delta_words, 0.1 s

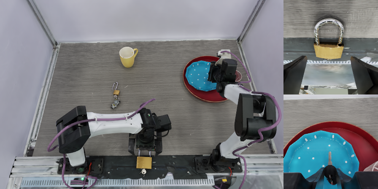R 342 869 615, 1 51 86, 100 0 -1, 25. L -11 898 218, -2 100 -6, 100 2 -2, 86. Camera 954, -2 87 49, 100 3 0

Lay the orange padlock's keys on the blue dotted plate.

R right 0 close 25 L up 7 near 13 tipaway 3 tipright 1 open 1
